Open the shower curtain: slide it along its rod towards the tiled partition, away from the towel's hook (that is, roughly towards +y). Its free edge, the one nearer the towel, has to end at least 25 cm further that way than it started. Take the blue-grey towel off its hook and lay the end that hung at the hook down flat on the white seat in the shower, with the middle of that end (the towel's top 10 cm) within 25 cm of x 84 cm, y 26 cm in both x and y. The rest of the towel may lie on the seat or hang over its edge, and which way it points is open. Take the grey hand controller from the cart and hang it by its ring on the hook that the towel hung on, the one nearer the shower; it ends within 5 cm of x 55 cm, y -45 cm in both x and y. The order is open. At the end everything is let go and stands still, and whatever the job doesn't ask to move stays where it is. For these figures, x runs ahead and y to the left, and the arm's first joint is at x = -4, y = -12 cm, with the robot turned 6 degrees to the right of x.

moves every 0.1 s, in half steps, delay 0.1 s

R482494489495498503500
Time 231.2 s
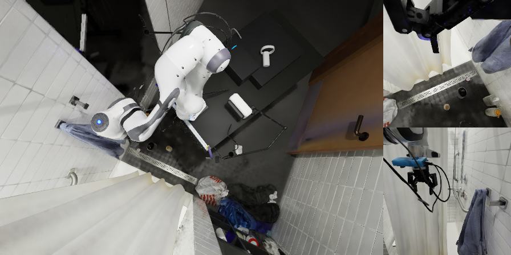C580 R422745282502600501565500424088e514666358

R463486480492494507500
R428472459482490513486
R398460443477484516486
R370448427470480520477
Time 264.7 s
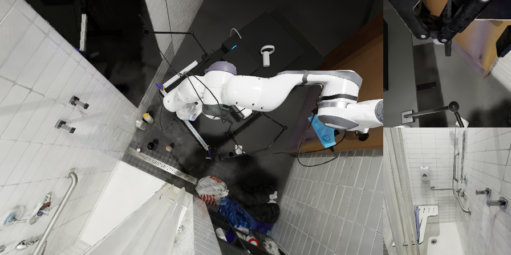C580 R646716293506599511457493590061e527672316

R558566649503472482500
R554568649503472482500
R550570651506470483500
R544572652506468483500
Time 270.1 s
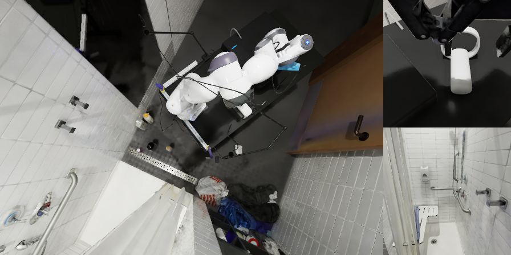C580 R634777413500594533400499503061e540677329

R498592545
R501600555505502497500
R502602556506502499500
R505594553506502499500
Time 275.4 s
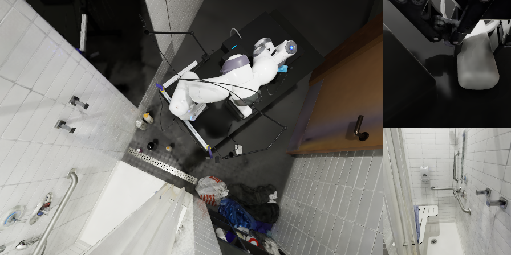C580 R632801425501594533400499505037e552688333

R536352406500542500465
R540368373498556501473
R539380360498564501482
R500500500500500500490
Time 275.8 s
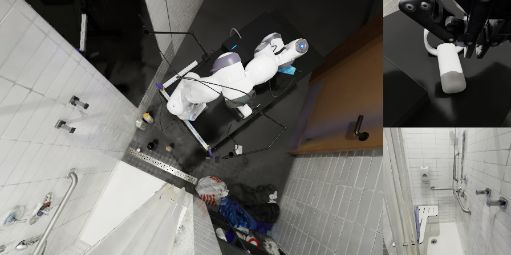C580 R637783414506594534402498521011e542679329

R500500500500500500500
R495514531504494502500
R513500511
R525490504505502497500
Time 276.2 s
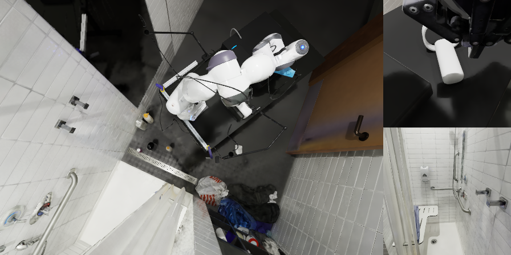C580 R636781407507595531404497528001e538675329

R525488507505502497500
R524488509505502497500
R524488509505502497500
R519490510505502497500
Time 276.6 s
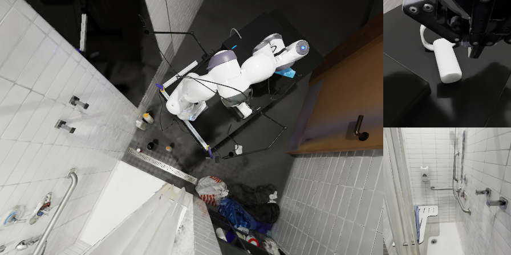C580 R637780407507595531404498529001e538675329

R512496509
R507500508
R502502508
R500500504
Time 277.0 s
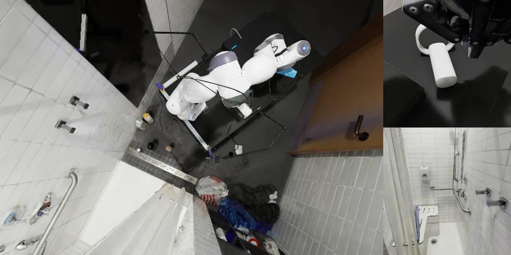C580 R639779407508594533405498530001e539676329

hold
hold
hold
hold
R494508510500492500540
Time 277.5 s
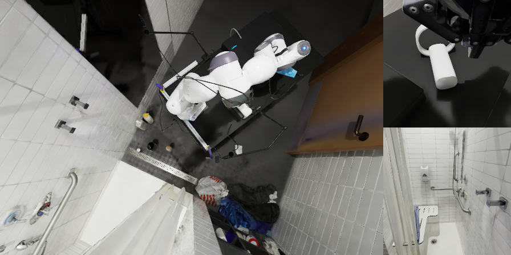C580 R640779408508594533404498529001e539676329

R490518519501484497540
R485530534501474497540
R484540540501468495540
R486548540501466495537
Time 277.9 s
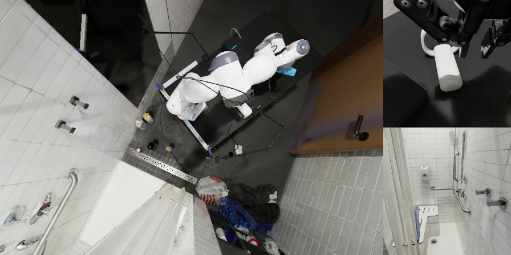C580 R638781412506594534403498524029e540677329

R489552541501468495527
R496556537501474495517
R501558534501478495507
R505560529500484496500
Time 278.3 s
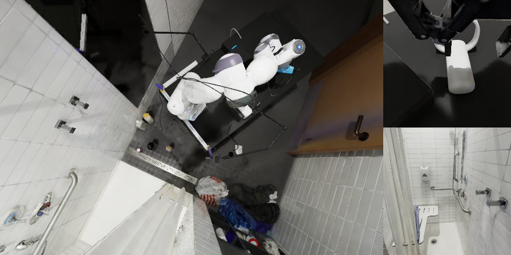C580 R635789418503594535401499511061e545681329

R508562526501488497500
R510562525501492497500
R511560524501494497500
R512554521
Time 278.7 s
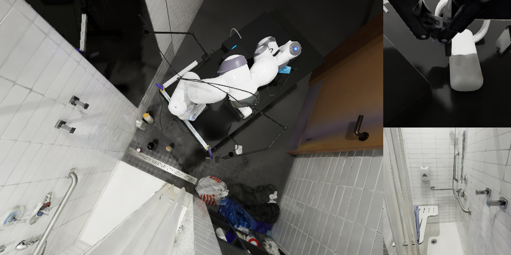C580 R634797421502593536400499507060e550686331

R511546519
R511528515
R509514508
R509504504
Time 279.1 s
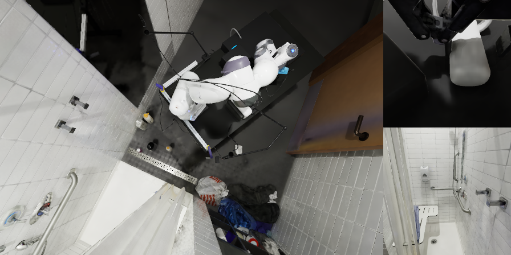C580 R635804424501593536400499506060e554690332

R509500499
R509500499
R507500500
R505500501
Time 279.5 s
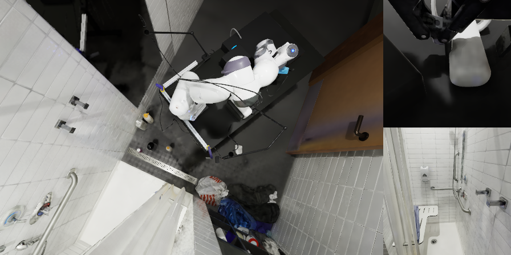C580 R635805424502593536400500506060e555691332

hold
hold
hold
hold
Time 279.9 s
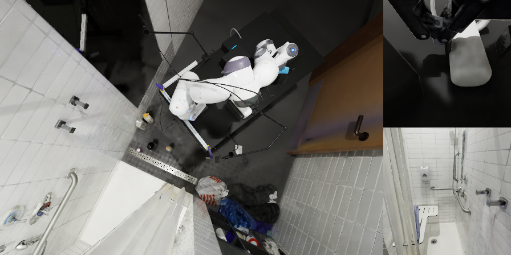C580 R636805424502593535400501505060e555691332

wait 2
R493502500500498500500
R489506497498496501500
R485510497497496502500
R481512495497494502500
R481510495497494502500
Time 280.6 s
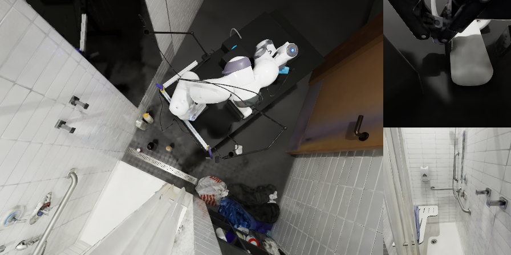C580 R636805425502594535400501505060e555691332

R484506493497496502500
R486504492
R486504492
R486504492
R486504492
R488502491
